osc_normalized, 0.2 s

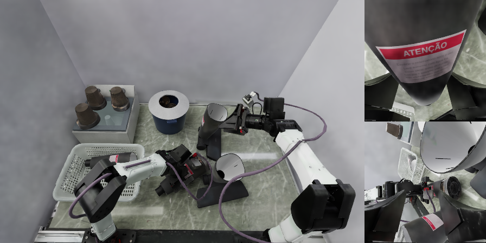R 396 -128 280, 38 84 -38, 33 -51 -80, 64. L 247 70 35, 16 -24 -96, -83 -56 0, 87. Camera -60 33 867, 63 2 -78, 6 -100 2

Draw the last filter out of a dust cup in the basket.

[0.000, 0.000, 0.000, 0.000, 0.000, 0.000, -0.48, 0.016, -0.021, 0.005, -0.005, -0.008, -0.005, -1.00]
